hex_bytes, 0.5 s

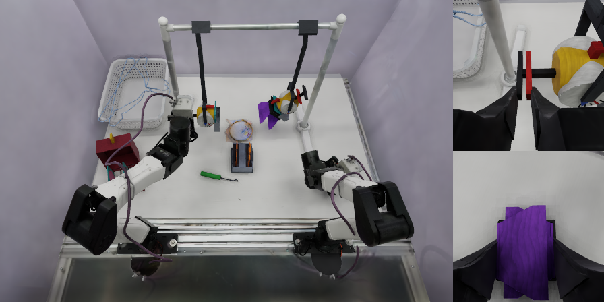R 419 929 406, 80 50 33, 38 1 -92, 62. L -141 757 559, -1 27 96, 100 1 1, 17. Camera 956, 0 87 50, 100 0 0

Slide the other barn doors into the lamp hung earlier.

83480B7F57E581C807C2D800800800800800800FFF
